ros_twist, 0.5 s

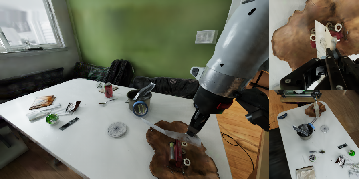R 334 258 167, 17 2 -98, -15 99 0, 9. Camera 247 563 447, 71 -57 -43, -63 -77 -2

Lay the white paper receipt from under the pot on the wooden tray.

twist: {linear: {x: -0.062, y: 0.010, z: -0.077}, angular: {x: 0.00, y: 0.00, z: 0.00}}
gripper: {position: 0.000}
